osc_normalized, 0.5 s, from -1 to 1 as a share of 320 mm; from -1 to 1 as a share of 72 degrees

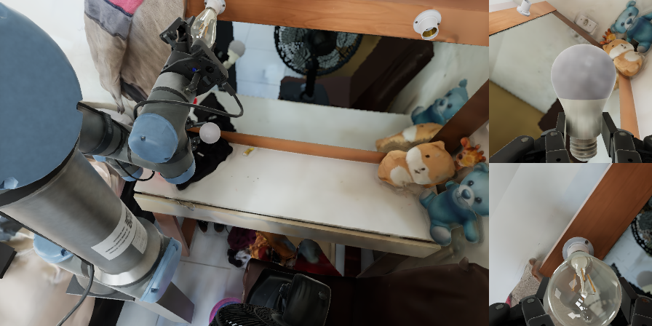R 415 -414 566, 99 -9 5, -1 -57 -82, 63. L 387 -389 274, 29 -95 3, -53 -19 -82, 35. Camera -163 -570 913, 57 6 -82, 10 -99 -1

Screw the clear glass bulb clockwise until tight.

[0.000, 0.001, -0.001, 0.007, 0.003, 0.001, -0.74, 0.000, 0.000, 0.000, 0.000, 0.000, 0.000, 1.00]
